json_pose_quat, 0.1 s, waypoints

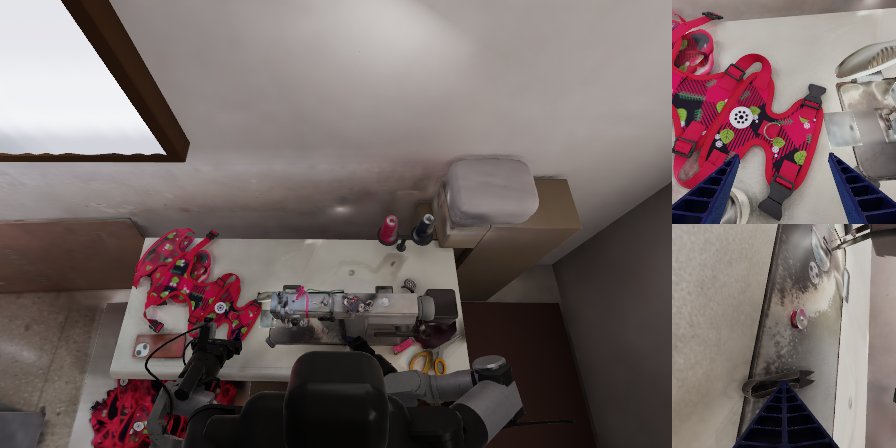R 282 -43 18, 58 57 -58, 61 17 77, 0. L 284 331 126, 76 -6 -64, -9 -100 0, 80. Camera 64 -34 1297, 45 2 -89, 1 -100 -1
{"right": {"position": [0.282, -0.043, 0.018], "rotation": [0.107, 0.466, 0.758, 0.444], "gripper": 0.000}, "left": {"position": [0.284, 0.331, 0.126], "rotation": [0.017, 0.906, -0.040, 0.421], "gripper": 0.080}}

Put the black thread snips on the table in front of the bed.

{"right": {"position": [0.265, -0.043, 0.013], "rotation": [0.082, 0.458, 0.767, 0.441], "gripper": 0.001}, "left": {"position": [0.283, 0.331, 0.126], "rotation": [0.019, 0.904, -0.040, 0.425]}}
